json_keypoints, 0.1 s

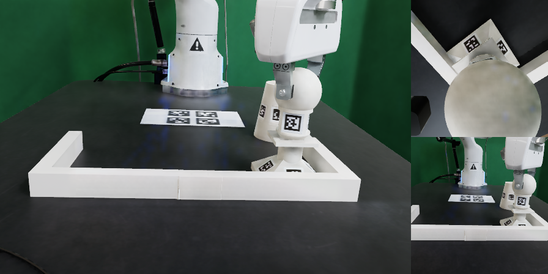R 605 94 133, 0 2 -100, -79 61 1, 79. Camera 1092 -71 212, -95 9 -30, 8 100 5
{"arm": {"points": [605.9, 91.8, 253.2, 644.7, 63.4, 132.5, 566.0, 123.8, 133.8]}}

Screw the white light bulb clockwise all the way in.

{"arm": {"points": [602.5, 91.9, 247.9, 642.4, 62.8, 127.7, 562.3, 122.3, 128.1]}}
